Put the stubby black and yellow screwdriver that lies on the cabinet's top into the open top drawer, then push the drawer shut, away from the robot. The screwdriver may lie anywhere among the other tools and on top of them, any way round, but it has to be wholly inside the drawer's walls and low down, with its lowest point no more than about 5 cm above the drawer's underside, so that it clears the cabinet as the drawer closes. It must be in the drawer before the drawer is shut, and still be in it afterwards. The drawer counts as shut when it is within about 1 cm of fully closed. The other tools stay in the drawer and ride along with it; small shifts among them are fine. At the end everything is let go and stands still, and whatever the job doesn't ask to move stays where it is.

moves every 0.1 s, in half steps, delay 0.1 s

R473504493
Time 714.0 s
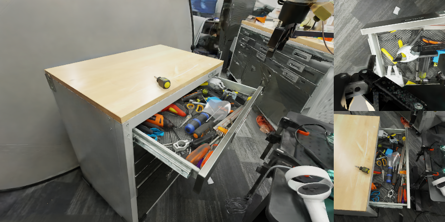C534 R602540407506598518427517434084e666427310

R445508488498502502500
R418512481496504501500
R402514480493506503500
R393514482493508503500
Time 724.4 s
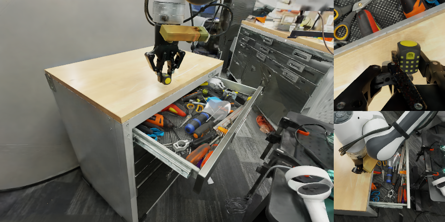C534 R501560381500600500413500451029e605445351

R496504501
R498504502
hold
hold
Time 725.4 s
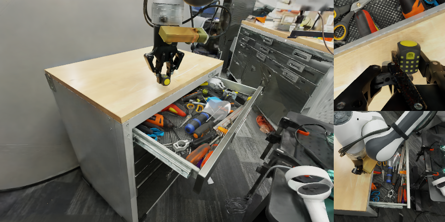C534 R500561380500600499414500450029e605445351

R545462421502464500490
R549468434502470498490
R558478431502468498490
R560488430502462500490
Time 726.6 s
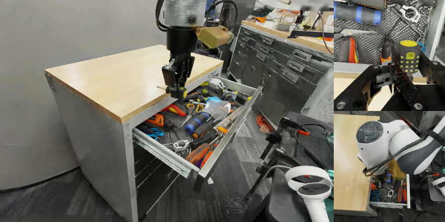C534 R511558351502600498450499414029e613437342

R525566474503488505490
R514580490506492503490
R506590503506494503490
R498598510506498503490
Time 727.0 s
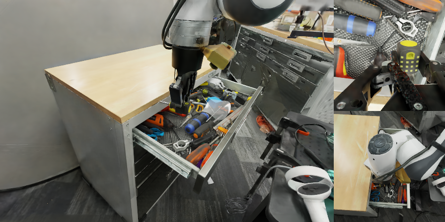C534 R514568346501600497456498410029e612438343

R495598513506500503490
R494590513506502503490
R492574511507502503490
R490552508507502503490
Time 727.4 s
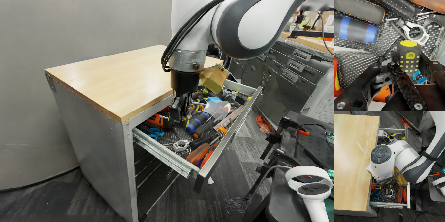C534 R514582347502600497457498410029e605443346

R489540506507502503490
R491532506507502503490
R490528508507502503490
R492522509507502503490
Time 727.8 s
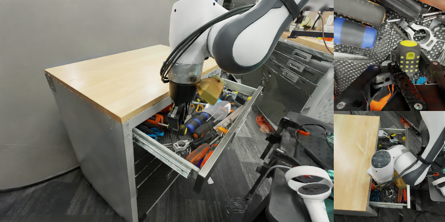C534 R514588347502600497457498410029e602447348

R492522509507502503490
R495520507507502503490
R495522507507502503490
R495522507507502503490
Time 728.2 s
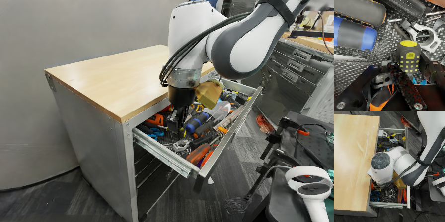C534 R514591347502600497458498409029e600448348

R495520507507502503490
R495514507507504503490
R495508507507504503490
R495504507507502503490
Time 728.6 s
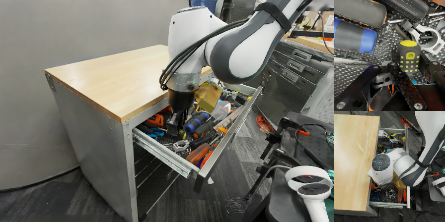C534 R514593347502600497457498410029e599449349

R495502507507502503490
R497504506507502503490
R497504504506502503490
hold
